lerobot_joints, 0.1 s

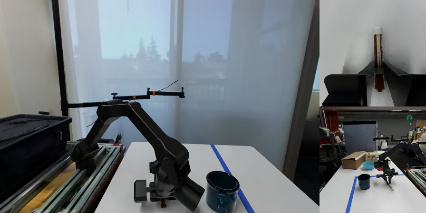R joints -29 132 95 -74 -24 -134, 336 -111 15, -9 51 -85, 98 18 0, 14. Camera 351 -582 446, -5 97 -22, 100 6 1
{"j1.pos": -29.5, "j2.pos": 132.1, "j3.pos": 94.6, "j4.pos": -73.7, "j5.pos": -23.7, "j6.pos": -134.1, "grip.pos": 17}

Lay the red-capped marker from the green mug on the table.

{"j1.pos": -29.5, "j2.pos": 132.0, "j3.pos": 94.2, "j4.pos": -73.4, "j5.pos": -23.7, "j6.pos": -134.2, "grip.pos": 48}
